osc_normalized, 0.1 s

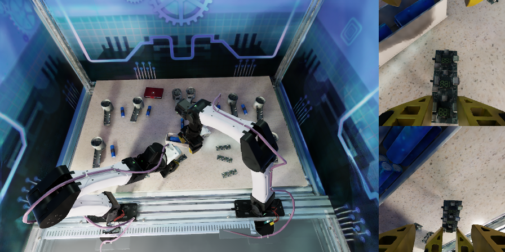R 254 -12 103, -14 24 -96, -81 -58 -2, 52. L 199 48 60, 40 -57 -72, -82 -58 1, 24. Camera -147 -8 901, 54 -2 -84, -3 -100 0

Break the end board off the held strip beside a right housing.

[-0.002, 0.002, 0.000, 0.000, 0.000, 0.000, -0.09, -0.004, -0.003, 0.001, 0.000, -0.001, -0.006, 0.65]
